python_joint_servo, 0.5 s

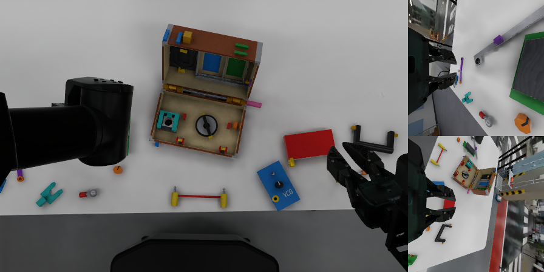R joints -10 -104 36 -143 -99 7 -32, 397 -267 194, 68 19 -71, 26 -97 -1, 20. L joints -101 12 -147 -86 66 75 -26, 410 375 60, -10 66 -74, -98 -20 -5, 28. Camera 303 -1 843, 17 -1 -98, 2 -100 2
right.servo_j([-0.167, -1.808, 0.629, -2.501, -1.721, 0.126, -0.567])
right.gripper.move(0.020)
left.servo_j([-1.763, 0.210, -2.572, -1.501, 1.150, 1.308, -0.448])
left.gripper.move(0.028)

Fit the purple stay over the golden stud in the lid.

right.gripper.move(0.021)
left.servo_j([-1.747, 0.194, -2.627, -1.533, 1.112, 1.283, -0.465])
